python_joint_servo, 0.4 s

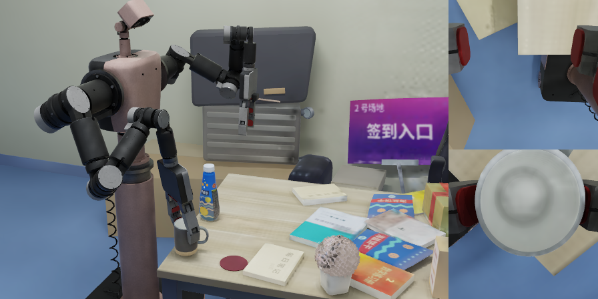R joints -59 72 -150 130 38 -114 -152, 346 -267 67, 11 13 -99, 76 -65 0, 64. L joints -148 -73 115 -114 -73 148 -72, 334 424 222, -3 -1 -100, 1 -100 1, 106. Camera 993 -1679 931, -32 88 -34, 94 34 0
right.servo_j([-1.027, 1.256, -2.617, 2.266, 0.665, -1.996, -2.658])
right.gripper.move(0.064)
left.servo_j([-2.587, -1.269, 2.004, -1.982, -1.281, 2.584, -1.253])
left.gripper.move(0.106)

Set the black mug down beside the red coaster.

right.servo_j([-1.036, 1.245, -2.624, 2.265, 0.653, -1.980, -2.657])
right.gripper.move(0.013)
left.servo_j([-2.588, -1.273, 2.006, -1.986, -1.284, 2.584, -1.262])
